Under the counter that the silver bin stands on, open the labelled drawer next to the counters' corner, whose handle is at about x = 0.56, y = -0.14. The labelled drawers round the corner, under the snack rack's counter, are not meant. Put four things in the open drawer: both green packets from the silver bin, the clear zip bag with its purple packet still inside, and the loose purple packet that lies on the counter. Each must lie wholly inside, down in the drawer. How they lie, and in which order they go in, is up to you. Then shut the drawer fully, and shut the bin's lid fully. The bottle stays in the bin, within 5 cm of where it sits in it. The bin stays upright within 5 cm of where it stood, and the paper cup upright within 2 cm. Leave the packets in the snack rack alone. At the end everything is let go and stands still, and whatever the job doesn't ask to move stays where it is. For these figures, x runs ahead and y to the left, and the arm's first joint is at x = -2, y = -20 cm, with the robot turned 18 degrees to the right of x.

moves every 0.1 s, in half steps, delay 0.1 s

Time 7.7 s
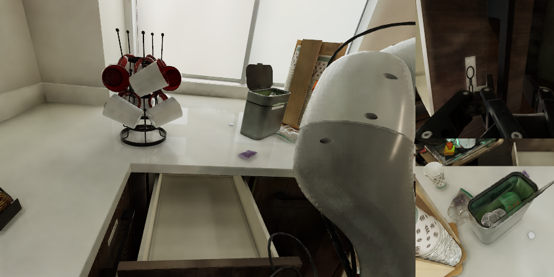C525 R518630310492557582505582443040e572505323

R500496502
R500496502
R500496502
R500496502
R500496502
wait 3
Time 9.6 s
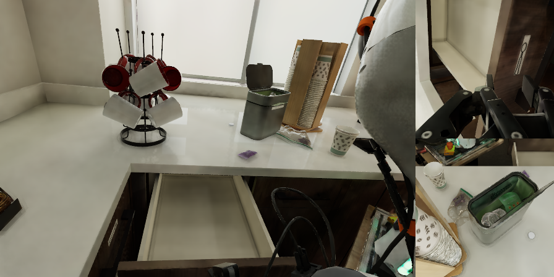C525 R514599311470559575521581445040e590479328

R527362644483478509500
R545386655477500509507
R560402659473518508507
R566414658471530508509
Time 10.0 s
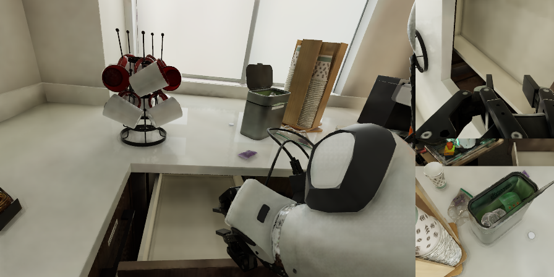C525 R517582334467566568519575437048e615460334

R564420656469536511500
R560424655469538511506
R558428655468540513500
R555430654467540511507
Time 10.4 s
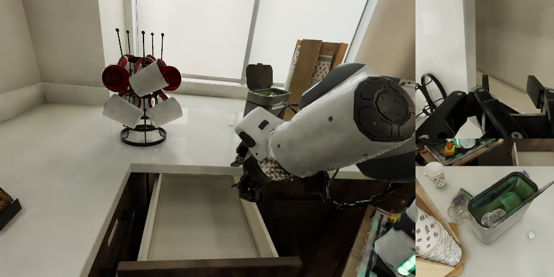C525 R527571359480575563500564423054e636454330

R553434652467540511500
R551436652467540511506
R547440651467540511500
R545442653467542511507
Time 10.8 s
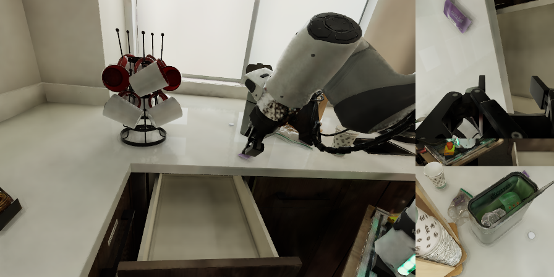C525 R537561383492585553478550416061e647453328

R539440656467542509500
R536438658469542507507
R536438662468544505500
R537440664468544503507
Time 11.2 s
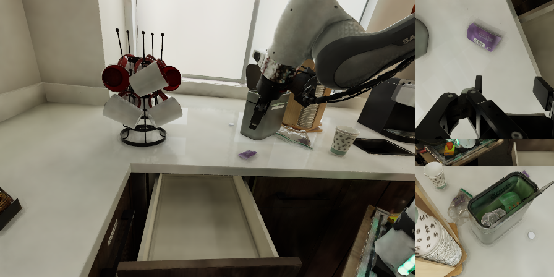C525 R546551406497592539455533417068e649453331

R533444667468544501500
R532448671466544501506
R528450676465544499500
R527454680465544499506
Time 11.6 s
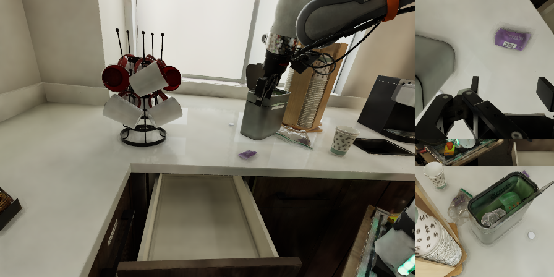C525 R555541429500597523435517426075e645453338

R527454684465544499500
R532466687466542501506
R539476690466538503500
R546496683470530502500
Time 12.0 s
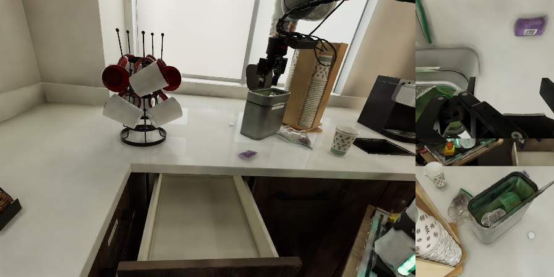C525 R564532452500600505419503441081e636455352

R553512676472524504500
R554530662477516506500
R557540651481510507500
R549542626484506504500
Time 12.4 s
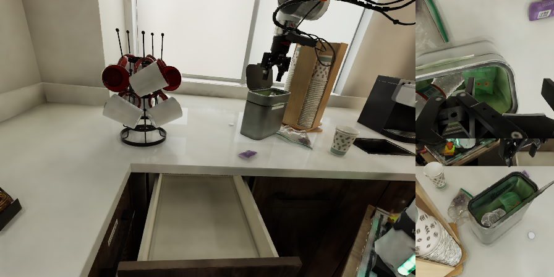C525 R573532473494600493413491451081e629461368

R542542603488502504500
R523532569492500499500
R509524545
R500516530
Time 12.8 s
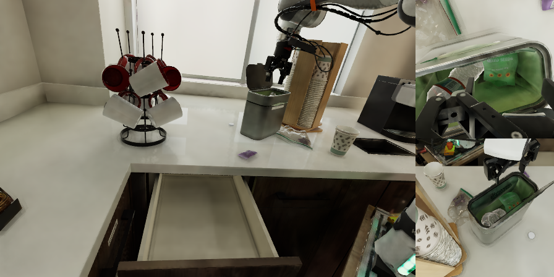C525 R579536483491599489413487452081e627467377

R499514522
R501516520
R503516518
R504514516
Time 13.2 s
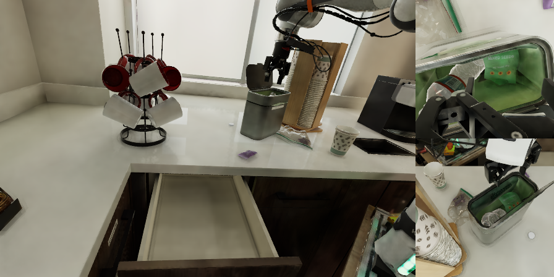C525 R578537484492599488413487452081e626469380

R506506511
R505500505
R504496499
R501494496
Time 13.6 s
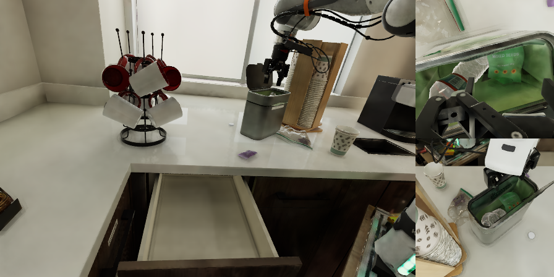C525 R578538486493599488413488452081e625470382

R501496494
R501498494
R503500495
R505500495
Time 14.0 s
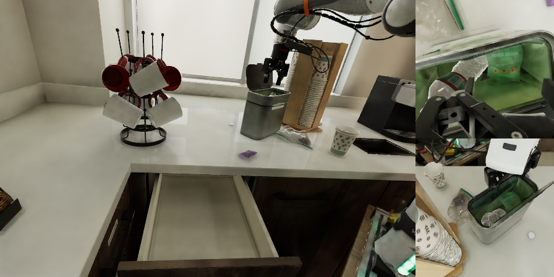C525 R578538486493599488413488452081e625470382

R505500495
R505500495
R503500495
R503500495
R501500496
R501502496
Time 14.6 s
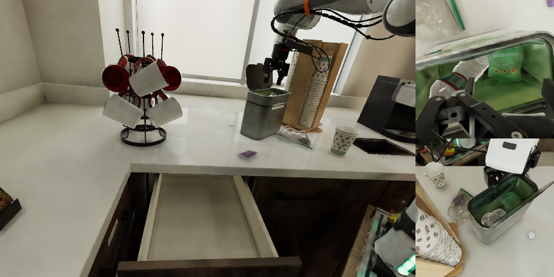C525 R578538486493599488413488452081e625470382

hold
hold
hold
hold
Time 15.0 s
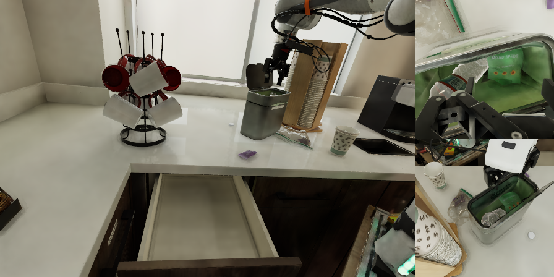C525 R579538485493599488413488452081e625470381

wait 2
R492524503499504506500
R486550502496508511500
R480578501490512518500
R472598500485514522500
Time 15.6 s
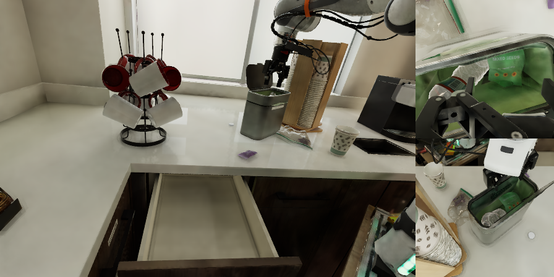C525 R578542485491599486413486453081e625470382

R468606501485516524500
R466610505485514524500
R468600503489512522500
R470588500492508517500
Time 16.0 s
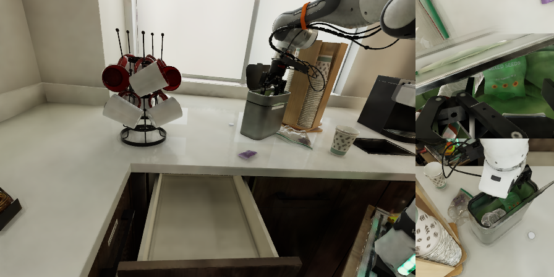C525 R576558483482596479411475461081e626472384

R473576496496506515500
R474570492498504512500
R476566489499502510500
R478568489501502508500
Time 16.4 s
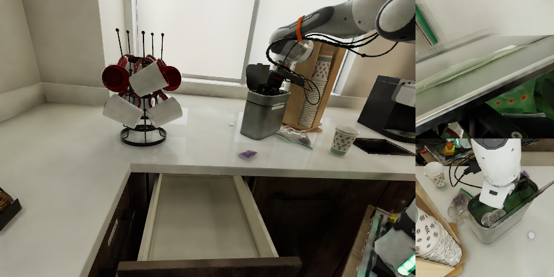C525 R574568481478595478412471463081e625473385

R479562493501502508500
R480556499501502508500
R482538505501502506500
R485524508501502506500
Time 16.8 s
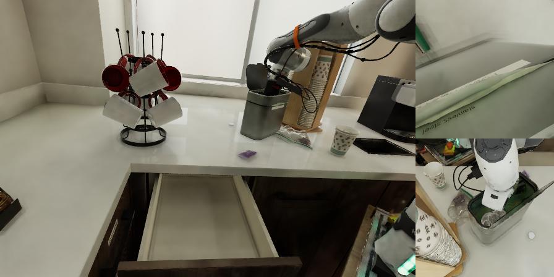C525 R572577478478595477412471463081e625473385

R487514510501502506500
R488508512501502506500
R488508512501502506491
R488508512501502506491
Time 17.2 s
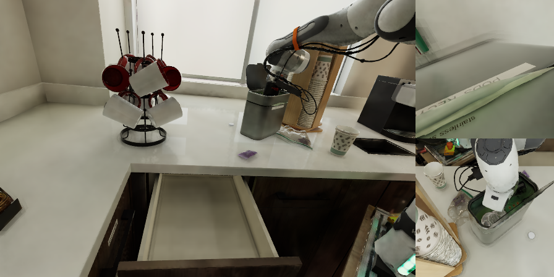C525 R572577478477595477412470463079e624474386

R490508512501502506487
R496506511501502504495
R499504508500502502490
R499500506502500500495
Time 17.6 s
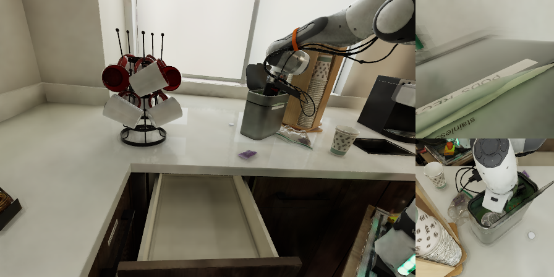C525 R571578479475594478412468464066e624474386

R499500504502500498460
R498500502500500498460
R498500502500500498460
R500500502500500500460
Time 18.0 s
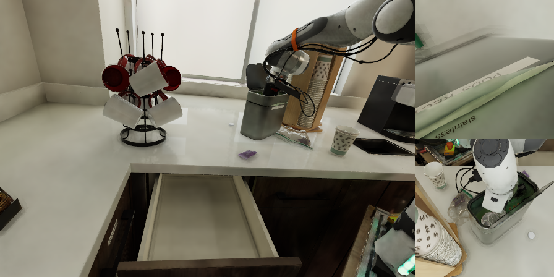C525 R571579479475594478412468464064e624474386

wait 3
R509474509503498495490
R518450515507494491490
R529422518513490482490
R536402513517484475490
